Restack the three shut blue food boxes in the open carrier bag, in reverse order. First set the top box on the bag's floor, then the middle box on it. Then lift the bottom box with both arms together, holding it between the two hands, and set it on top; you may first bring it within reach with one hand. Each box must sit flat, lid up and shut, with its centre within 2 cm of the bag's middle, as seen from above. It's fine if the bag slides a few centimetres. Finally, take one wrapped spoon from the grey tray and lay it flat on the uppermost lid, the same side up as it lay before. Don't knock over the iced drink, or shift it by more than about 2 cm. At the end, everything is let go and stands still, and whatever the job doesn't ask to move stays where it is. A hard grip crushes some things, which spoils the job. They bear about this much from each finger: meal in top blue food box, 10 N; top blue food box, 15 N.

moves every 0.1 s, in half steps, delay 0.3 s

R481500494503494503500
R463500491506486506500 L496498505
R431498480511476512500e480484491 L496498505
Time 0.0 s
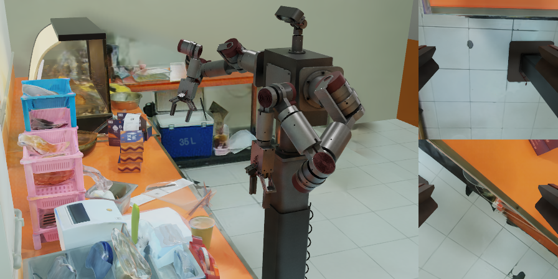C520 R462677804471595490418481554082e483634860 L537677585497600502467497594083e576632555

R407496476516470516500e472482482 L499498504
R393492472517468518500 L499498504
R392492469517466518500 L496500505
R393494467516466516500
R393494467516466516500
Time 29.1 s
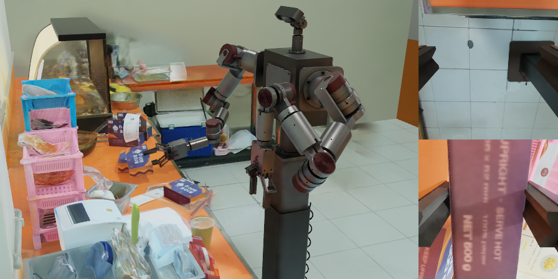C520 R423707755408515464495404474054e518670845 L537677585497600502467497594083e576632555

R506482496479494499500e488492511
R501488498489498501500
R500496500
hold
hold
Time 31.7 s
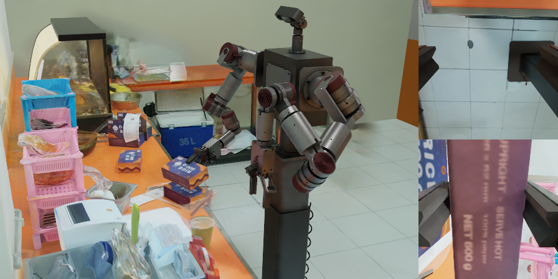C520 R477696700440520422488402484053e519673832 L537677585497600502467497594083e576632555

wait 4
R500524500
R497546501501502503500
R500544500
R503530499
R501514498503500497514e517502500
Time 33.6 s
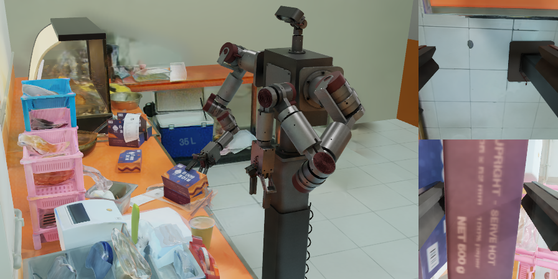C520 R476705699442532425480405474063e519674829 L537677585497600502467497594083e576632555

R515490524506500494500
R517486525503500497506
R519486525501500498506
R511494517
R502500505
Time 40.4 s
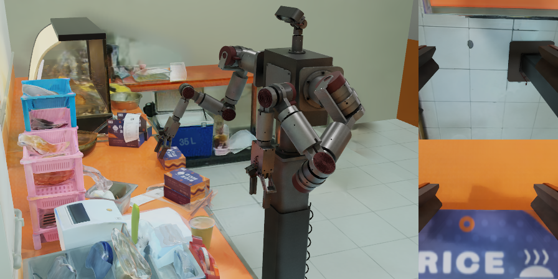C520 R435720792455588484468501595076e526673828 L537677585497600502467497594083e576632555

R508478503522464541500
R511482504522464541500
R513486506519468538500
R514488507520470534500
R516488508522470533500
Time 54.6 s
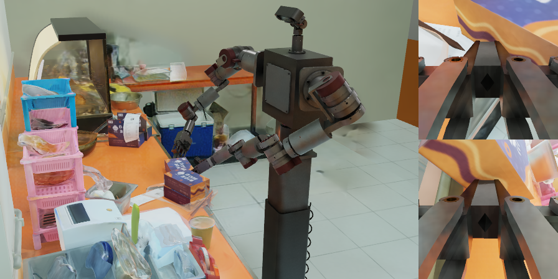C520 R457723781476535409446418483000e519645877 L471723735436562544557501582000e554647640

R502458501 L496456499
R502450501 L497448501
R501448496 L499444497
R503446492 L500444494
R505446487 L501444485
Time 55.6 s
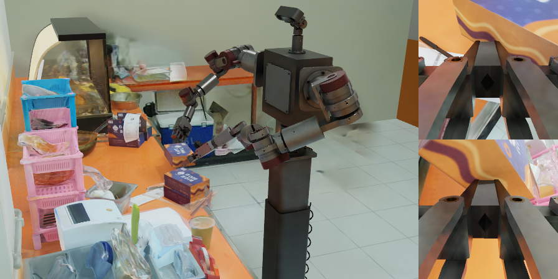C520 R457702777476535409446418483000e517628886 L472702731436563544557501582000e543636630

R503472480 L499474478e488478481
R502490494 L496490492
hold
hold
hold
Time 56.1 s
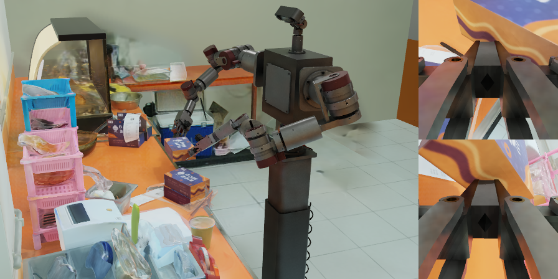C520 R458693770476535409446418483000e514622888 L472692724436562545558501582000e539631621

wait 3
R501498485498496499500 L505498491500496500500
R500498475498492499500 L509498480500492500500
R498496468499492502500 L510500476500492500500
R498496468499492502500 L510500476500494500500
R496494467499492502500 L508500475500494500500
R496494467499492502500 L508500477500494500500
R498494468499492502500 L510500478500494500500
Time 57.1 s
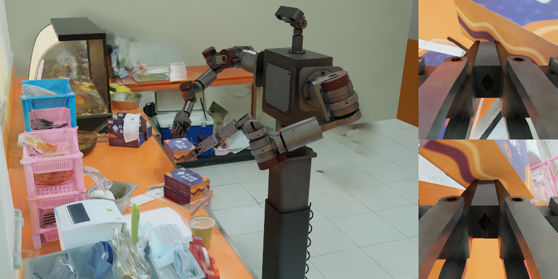C520 R458693766480535408446418481000e512625887 L474692721434562542554501584000e539632620

R500496468499492502500 L510500476499494502500
R500496468499492502500 L510500476499494502500
R500496468499492502500 L510500476500494500500
R498494468499492502500 L510500478500494500500
R498494468499492502500 L508500477500492500500
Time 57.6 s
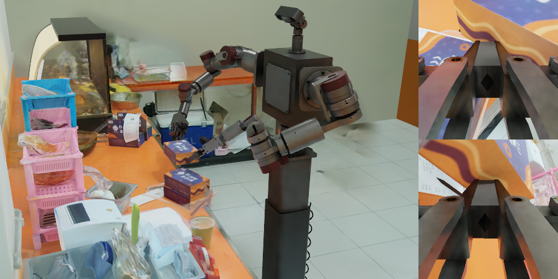C520 R458693759485535407447418478000e508629883 L476692714431562538549501587000e540634617

R499496478 L505500487
R501496479498496499500 L506500487500496500500
R503498473498494499500 L508498482500496500500
R502498469499492502500 L510498478500494500500
R500496468500492500500 L508500475502494501500
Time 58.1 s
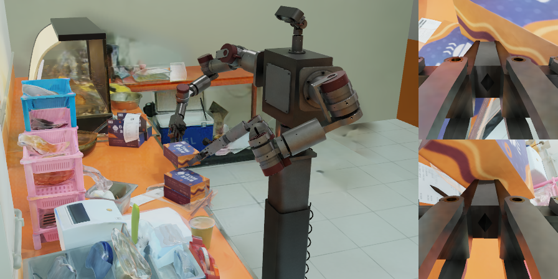C520 R457692752491535407449418474000e504634879 L479692709429562533543501590000e541636615

R500496468500492500500 L510500478502494501500
R501496466497492501500 L508500477500492500500
R501496477 L505500485
R501496477500496500500 L506498487500496500500
R503498473500494500500 L508498482500496500500
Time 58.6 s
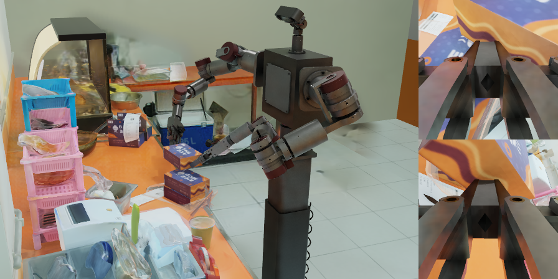C520 R457692745497535406450418471000e500638874 L481692703427562529538501592000e543638613

R500496468499492502500 L508498477500494500500
R500496468498492499500 L508500477500494500500
R501496466498492499500 L509500480500494500500
R503496467500492500500 L508500477500494500500
R501496477e482500485 L505500485
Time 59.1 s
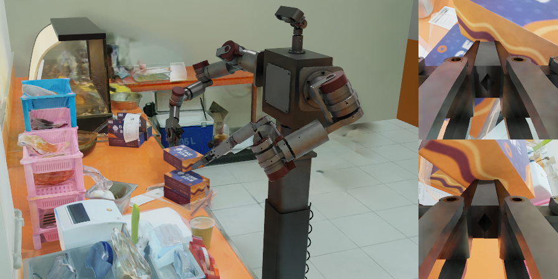C520 R457692738501535406452418469000e496641869 L483692698426563525533501594000e544640612

R501496477499496502500 L505500485499496502500
R501496473497494501500 L506498481499494502500
R502496469498492499500 L509498480500492500500
R503496467500492500500 L509500480500492500500
R503496467500492500500 L509500480500494500500
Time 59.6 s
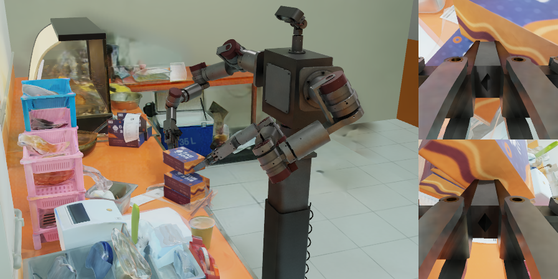C520 R457692732506535406454418467000e491643863 L485692693425562522529502596000e545641610

R503496467498494499500 L509500480500494500500
R501496477 L505500485
R503498478500494500500 L505498485502496501500
R503498473500492500500 L506498481502494501500
R502496469497492501500 L506500481500494500500
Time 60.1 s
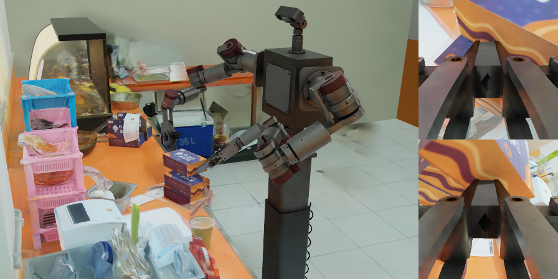C520 R457692725511534407455418464000e487646856 L488692688424562517523502597000e546643610

R503496473498494499500 L506500483
R504496476500496500500 L505500485500496500500
R503496478500496500500 L505500487500494500500
R503498480500494500500 L504498489
R502498482 L504498489499498502500
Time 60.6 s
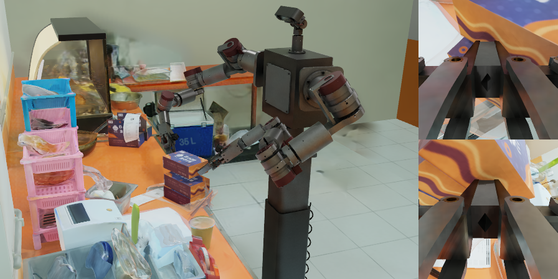C520 R457692719516534407457418462000e484647849 L489692683423562514519501598000e547644609

R504496482 L504498489499496502500
R504498489498498499500 L502500494
R503500491 L501502496
R505502491 L500504494
R505504491 L501504492e510512489
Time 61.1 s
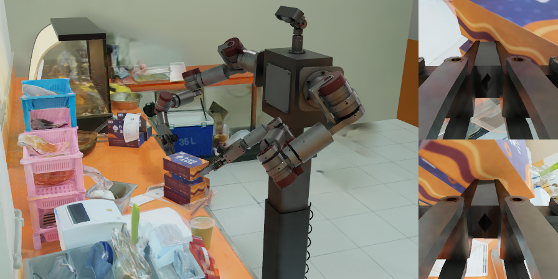C520 R457692715518535408458418461000e482648845 L491692680422562511515502599000e548645609

R503504491 L501504492e512512489
R505502491 L502504494
R504500493 L499502496
R504502495 L499502497
R503504497 L501504498
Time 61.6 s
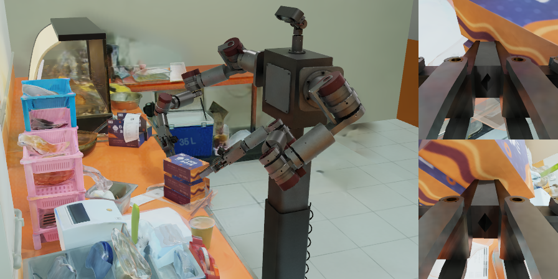C520 R458693713518534408458418461000e482649843 L491693678422562510515502599000e550647607

R503504497 L500504500
R503504497 L500504500
R503504497 L498504499
R503502497 L498504499
R503502497 L500504500
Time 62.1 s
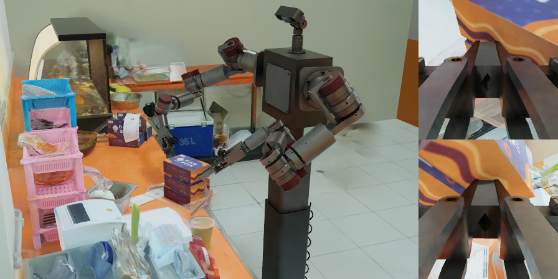C520 R458694712518534408459418461000e482649842 L491694678422562511515502599000e550648606

R503504497 L500504500e510510495
R505504498 L500504500e510510495
R503502497 L500504500
R503502497 L500502500
R503502497 L500504500
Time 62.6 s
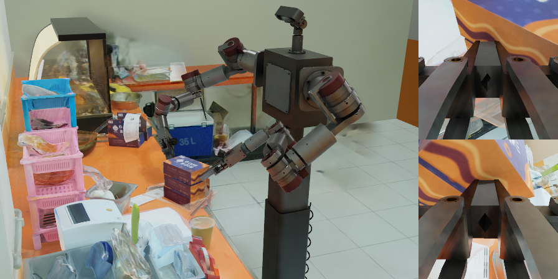C520 R457695712518534408459417461000e482650841 L491695678422562511515502599000e551649606

R503502499 L500504500
hold
R504500499
R503500499
R503498497
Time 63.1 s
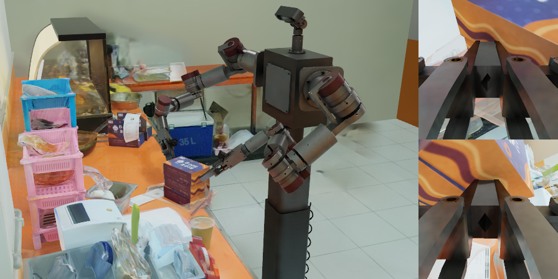C520 R457696712518534408459417461000e482650841 L492697677422562511515502599000e552649605

R503498499
hold
R503498499
R503498499
R503498499
R503498499
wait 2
R492498510 L511496487
R480496523 L524494474
R469480542 L517482451
R465464560 L506468434
R468460574500500500514 L482460403498506495514
R475460578502500501512 L466458383494514492508e530444350
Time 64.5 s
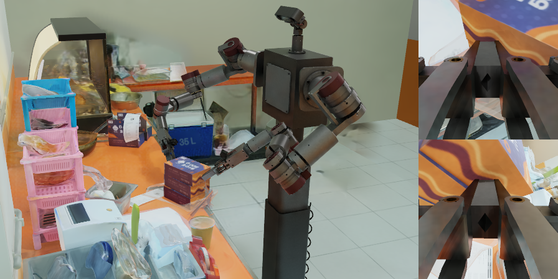C520 R457696714520534408459418461000e482649842 L494694675422561512516501599000e553649601

R487472569501502503527 L456466371493518489515e551426338
R493484559499502502518 L457478373494520487508
R496492554500500500528 L459480380493518489514
R497492552500500500519 L460480389495516490510
R497492552500502500529 L464480401495514490513
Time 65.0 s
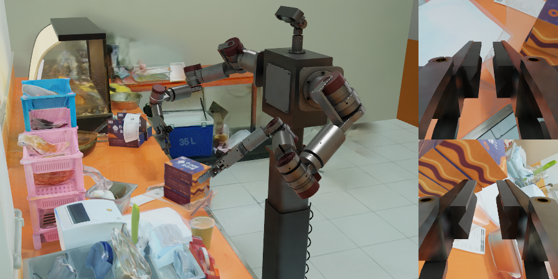C520 R451686731520534408459417461022e483643852 L489686651429568520530503595013e560637572

R500492551501502498519 L466480408496512492508e543444455
R499492546500500500525 L468482419498512493510e534458469
R498492542500500500516 L475486426499510491507
R498496525500500500510 L475486430497508490509
R499500510 L475486432498508493506
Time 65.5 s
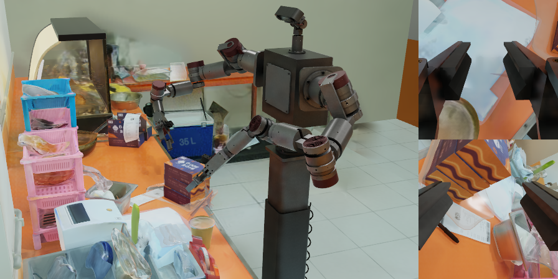C520 R452684744520533408459418461064e486640860 L481683627440575528547505588032e573616552

R497500501e498492506 L476488435498510493507
L478492433498510493505
R496496501 L479496432498508493506
L480500430499508491500
L479502425499510491500
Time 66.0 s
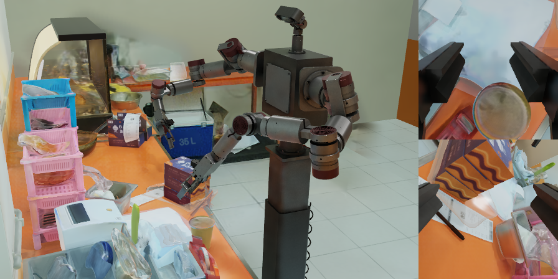C520 R452684748521534408459418461076e487638863 L475680609450580532558504581044e575608549

L478504423500510494500
L480510423500508494500
L482514424498508493500
L484512431498508493500
L483510439500506494500
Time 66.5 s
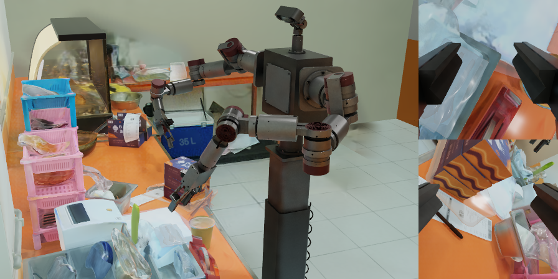C520 R452684748520533408459418461076e486638863 L470682588458584534567503575048e570606551

L486508453499504496500
L488506466499504496500
L495504484
L497500503
hold
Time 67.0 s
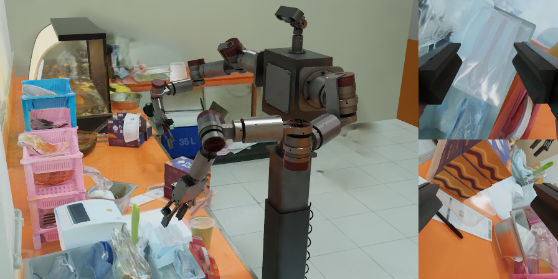C520 R452684748520533408459418461076e486638863 L466684572464587535571501571048e560606558

hold
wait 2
L496520501
L491542501500498500500
L494550506
L499548504
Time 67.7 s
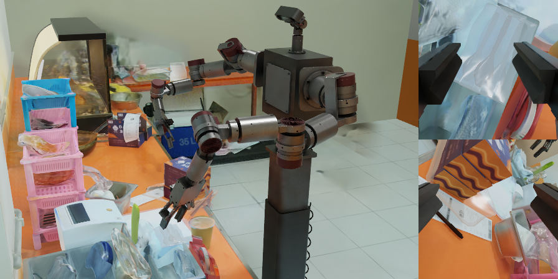C520 R452684748520533408459418461076e486638863 L466685570466587535572501569048e555606562

L503534503
L507520504
L506508502
L503502497
hold
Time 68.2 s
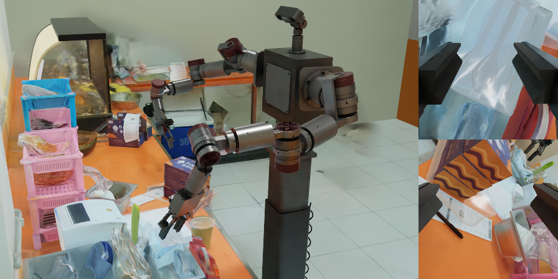C520 R452684748520533408459418461076e486638863 L465695571465587535572501570048e553611565

hold
L504502501
L508504501499504502500
L513504498499508502500
L515504499499510502500
L516502501499510502500
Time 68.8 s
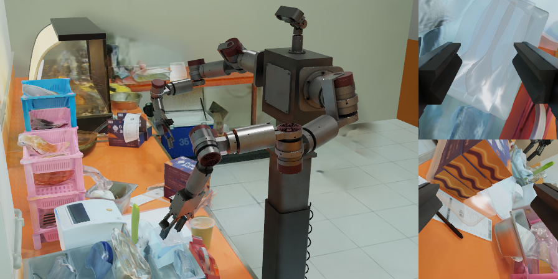C520 R452684748520533408459418461076e486638863 L465695572465587536572500569048e555611563

L519502500497510501500
L517500500497512501500
L517500500499510502500
L508500501
L503502497
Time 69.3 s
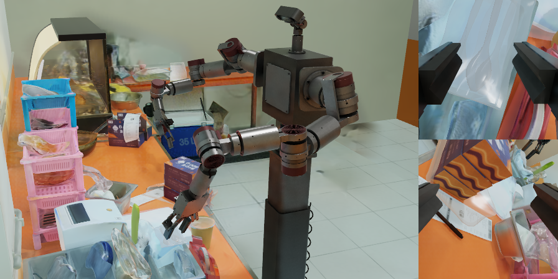C520 R452684748520533408459418461076e486638863 L469696572467587537579503562048e557612561

hold
hold
hold
L500500500500502500495
L500500500500502500495
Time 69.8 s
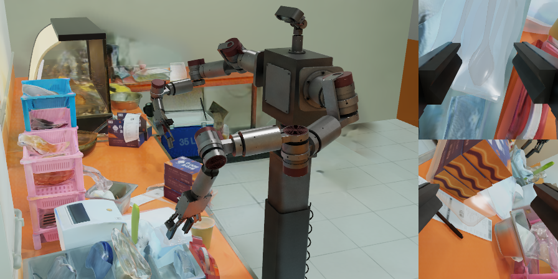C520 R452684748520533408459418461076e486638863 L471696572468587538580504559048e558612560

L499500502500500500489
L500500500500500500489
L501500498500500500489
L500500500500500500491
L500500500500500500493
L500500500500500500495
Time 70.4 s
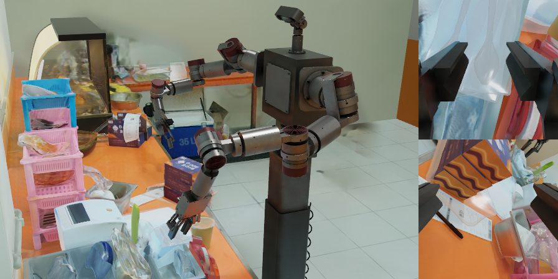C520 R452684748520533408459418461076e486638863 L471696572468587539581503559035e558612561

L500500500500500500495
L502484501500500500505
L501470503
L505460504
L509454510
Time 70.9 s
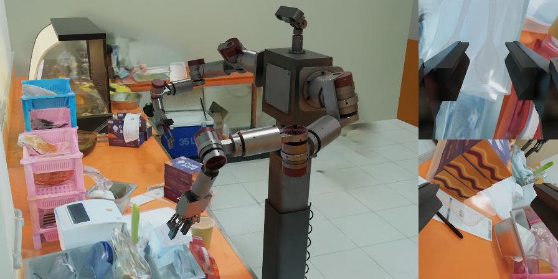C520 R452684748520533408459418461076e486638863 L471696572468587539581503559033e558612560

L507472504
L503490499
hold
hold
hold
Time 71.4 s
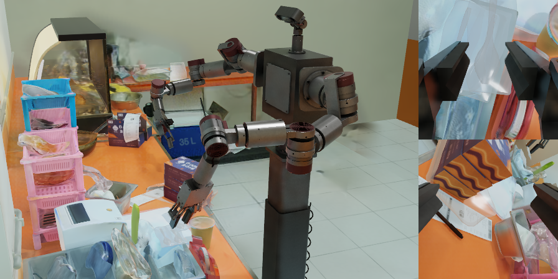C520 R452684748520533408459418461076e486638863 L472688574468586539581504559033e562608557

L505484516
L510468533
L515450560
L518438584
L514458608497498501500
L510482624498496499500
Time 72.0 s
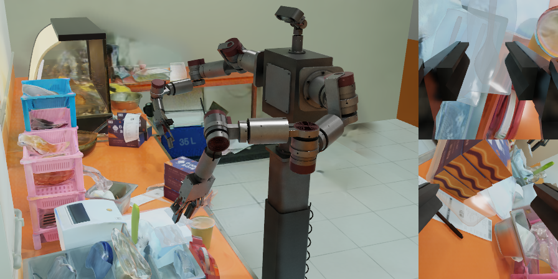C520 R452684748520533408459418461076e486638863 L474685578469587539581502559033e564607555

L509496634500498500500
L508498638499498502500
L508500642499498502500
L508500644500498500500
L508500649498500499500e436514556
